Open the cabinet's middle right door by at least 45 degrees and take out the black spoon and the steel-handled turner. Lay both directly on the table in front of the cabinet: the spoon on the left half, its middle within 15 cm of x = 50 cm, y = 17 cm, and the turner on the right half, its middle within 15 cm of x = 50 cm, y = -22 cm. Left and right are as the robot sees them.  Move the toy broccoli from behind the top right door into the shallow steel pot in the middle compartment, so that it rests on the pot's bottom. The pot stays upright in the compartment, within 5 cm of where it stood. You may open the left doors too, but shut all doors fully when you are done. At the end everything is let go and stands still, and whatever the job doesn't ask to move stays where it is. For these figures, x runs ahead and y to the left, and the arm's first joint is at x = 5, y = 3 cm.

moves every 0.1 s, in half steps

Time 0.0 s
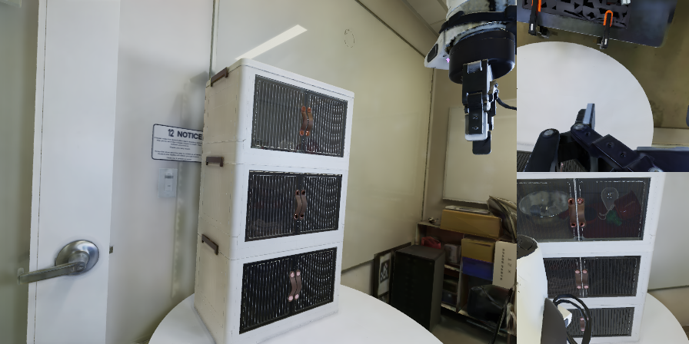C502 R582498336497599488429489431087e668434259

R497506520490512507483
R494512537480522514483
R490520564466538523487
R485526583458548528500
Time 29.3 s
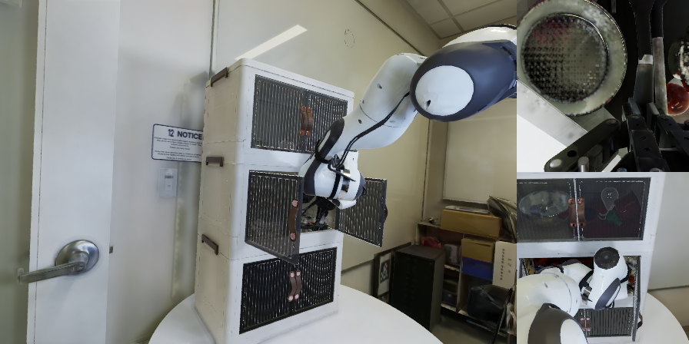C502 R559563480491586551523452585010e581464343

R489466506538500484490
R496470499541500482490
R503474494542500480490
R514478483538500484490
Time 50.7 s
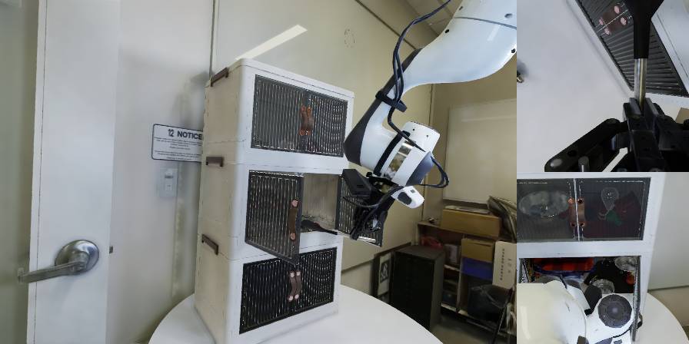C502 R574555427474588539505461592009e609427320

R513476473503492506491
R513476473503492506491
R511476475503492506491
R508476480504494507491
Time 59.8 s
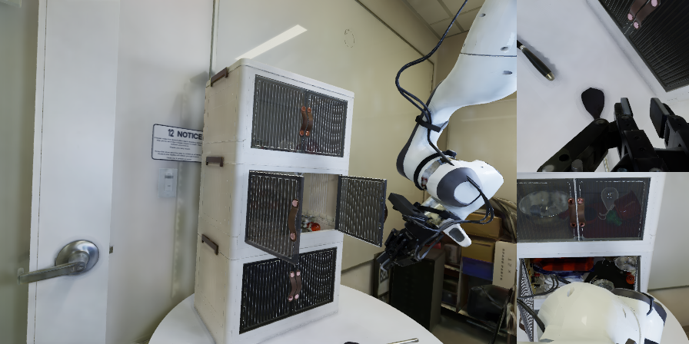C502 R591568418445579528510473596025e614429327

R456346470493500552500
R458346472493500550500
R460350472493500547500
R460352472492500545500
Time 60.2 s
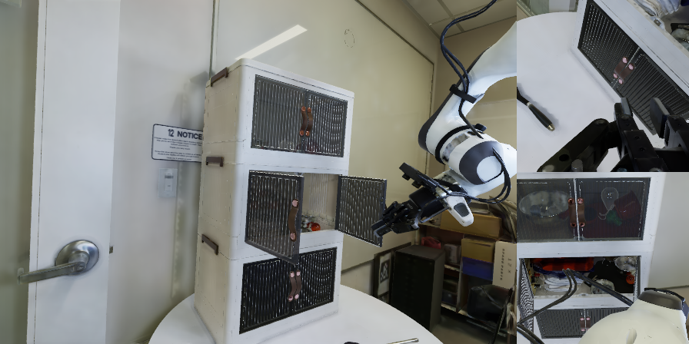C502 R585547417428564528514474596025e630422317

R463354472492500542500
R465356476490500541500
R466358480489500540500
R467362496487498535500e552498450
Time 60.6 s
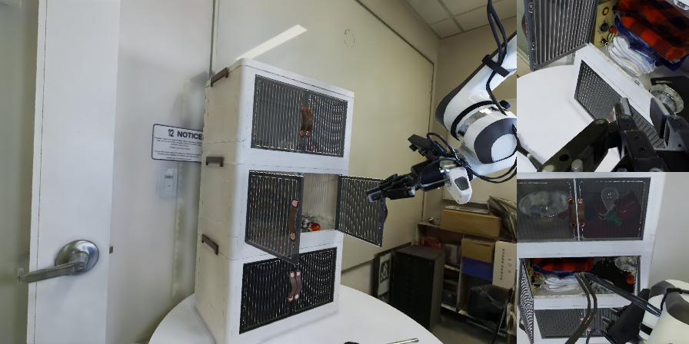C502 R578520416414543528520476595025e645420305

R467368510484498533500e530500467
R469378534482496530500
R468386552480496525500
R472394568477494523500
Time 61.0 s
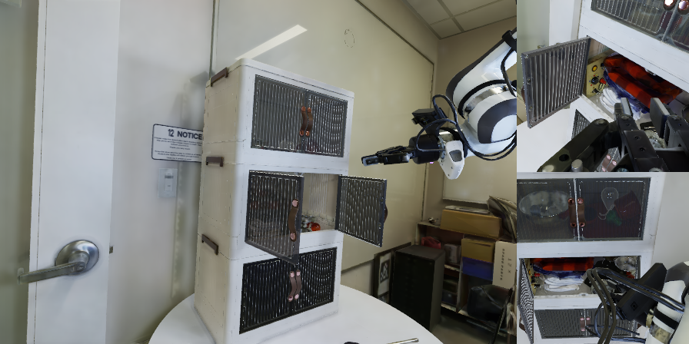C502 R574499419408528527522480595025e650420300

R475400576476494521500
R482404583475496520500
R486408591473496518500
R486408593473496518500
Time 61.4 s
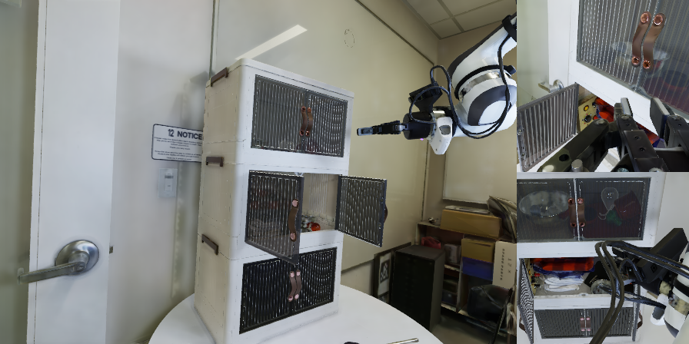C502 R573475429404513523522488597025e648420303

R485406595475496520500
R483448574477498511500
R480490554479498501500
R479522535482498496500
